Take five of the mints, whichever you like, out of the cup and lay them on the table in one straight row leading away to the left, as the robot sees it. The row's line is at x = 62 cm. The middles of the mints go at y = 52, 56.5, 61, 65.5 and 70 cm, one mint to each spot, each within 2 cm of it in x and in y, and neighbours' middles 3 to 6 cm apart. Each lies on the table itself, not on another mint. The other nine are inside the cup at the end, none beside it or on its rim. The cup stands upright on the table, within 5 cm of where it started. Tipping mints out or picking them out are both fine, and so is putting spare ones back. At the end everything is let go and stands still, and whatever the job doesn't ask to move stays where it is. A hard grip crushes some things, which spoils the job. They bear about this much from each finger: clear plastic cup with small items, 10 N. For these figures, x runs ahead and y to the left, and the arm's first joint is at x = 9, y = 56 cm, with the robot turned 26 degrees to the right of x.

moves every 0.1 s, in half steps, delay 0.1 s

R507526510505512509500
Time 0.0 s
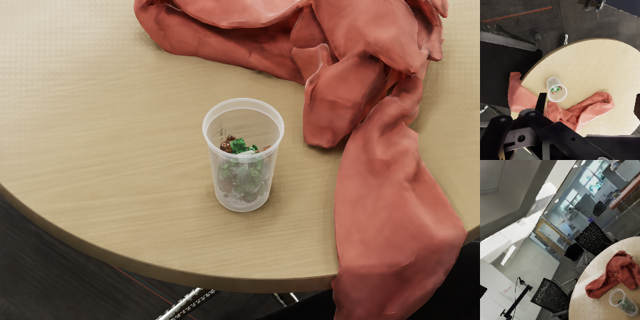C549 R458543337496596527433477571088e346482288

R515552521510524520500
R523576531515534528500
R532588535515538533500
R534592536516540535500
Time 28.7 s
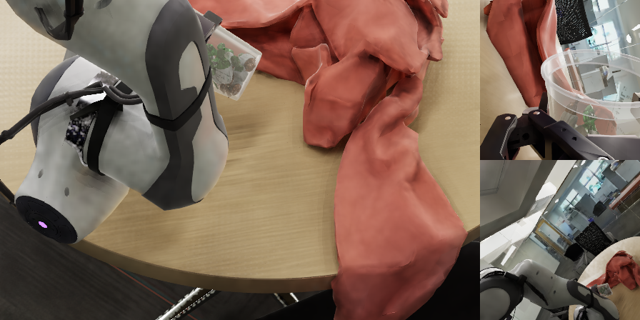C549 R491664445539513591536407497083e456543347

R501504502
R499506503
R499506503
R499506503
R501504502
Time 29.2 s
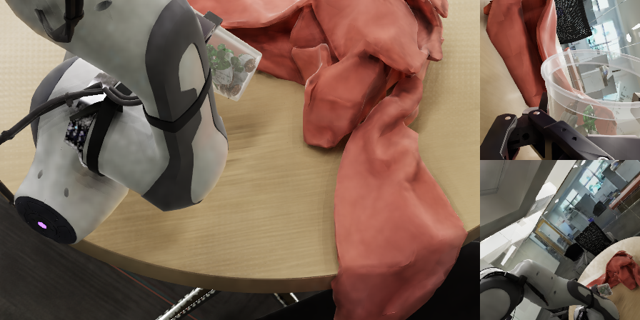C549 R490664445539513591537407497083e456543347

R503502501
R503502501
R504500503
hold
hold
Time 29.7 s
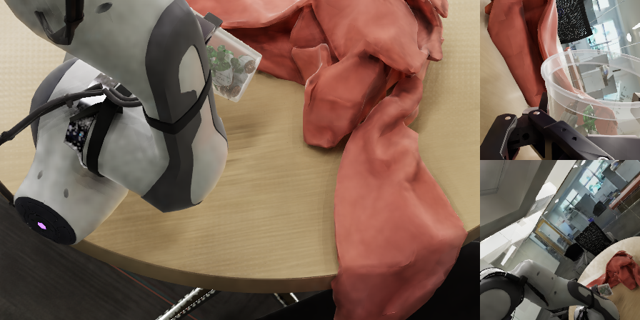C549 R491664445539513591537407497083e456544347

hold
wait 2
R500500500499498494500
R500500500497498490500
R500500500479492450500
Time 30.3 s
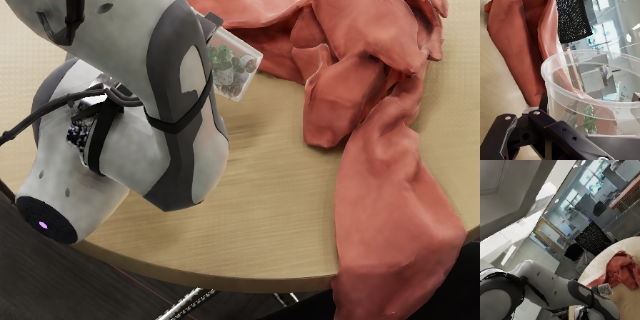C549 R491664446539513591535406498083e456544347

R497500499462488412500
R497500499460486404500
R496494502462488409500
R498488505476490440500
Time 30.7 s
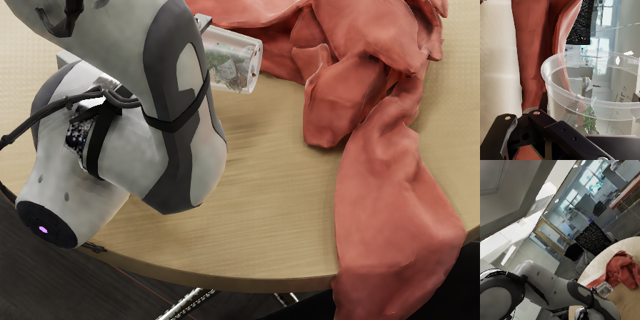C549 R490666445540513591493402517083e455544350

R502484504486494464500
R504480500505500504500
R507480496517504534500
R506480495534510575500
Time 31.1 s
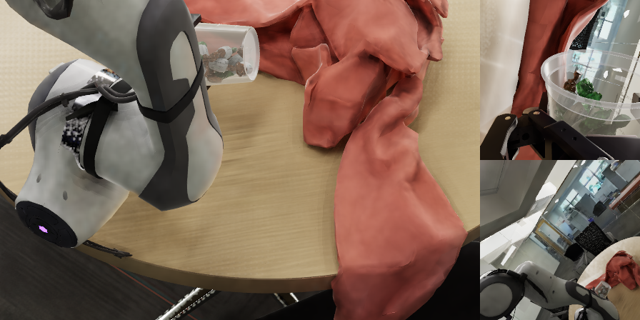C549 R490667446539513591487403520083e454544352

R506482495548514606500
R502484495538510584500
R501488493525506553500
R496494493514502527500
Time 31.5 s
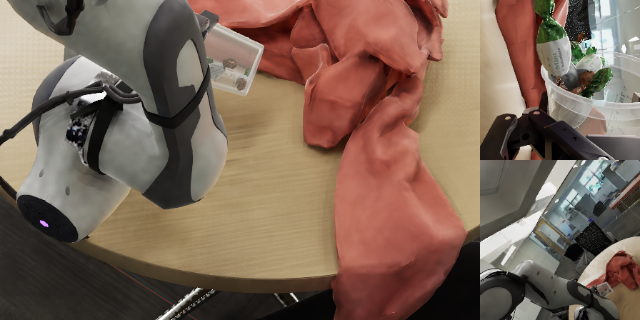C549 R492665446541513591526403502083e455544349

R491496496508498516500
R488496499505496511500
R491494500505496509500
R493494499503498505500
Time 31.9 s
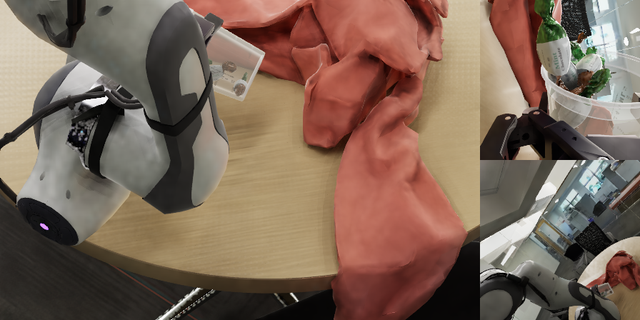C549 R491665446540512591531405499083e456545347

R496494497
R498496496
R498496496
R498496496
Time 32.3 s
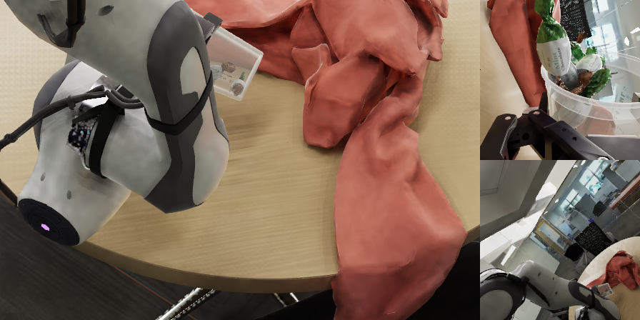C549 R491665446539512591533405499083e456545347

R498496496
R499494498
R499494498
R500494500
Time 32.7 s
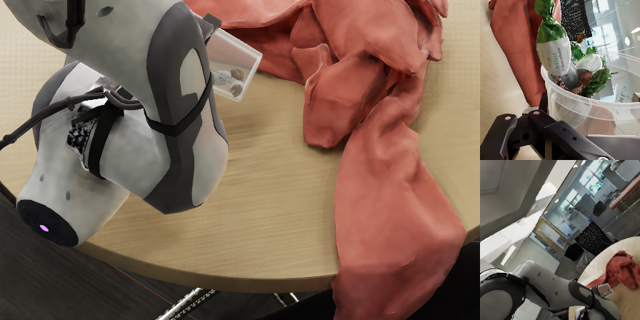C549 R491665446539512591533406499083e456545347

R500496500
hold
hold
hold
